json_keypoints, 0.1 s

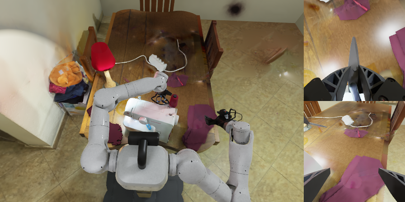R 357 -413 267, 73 31 -61, 38 -92 -2, 89. L 521 -93 235, 32 -14 -94, -40 -92 0, 24. Camera -182 -26 1272, 53 0 -85, 5 -100 3
{"right": {"points": [270.2, -450.1, 340.2, 336.4, -362.3, 267.5, 378.2, -463.3, 265.7]}, "left": {"points": [483.3, -76.0, 347.3, 512.6, -113.4, 235.0, 530.2, -72.7, 234.7]}}

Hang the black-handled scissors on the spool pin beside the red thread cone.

{"left": {"points": [484.3, -76.8, 344.2, 518.4, -103.2, 231.8, 526.4, -84.8, 231.7]}}
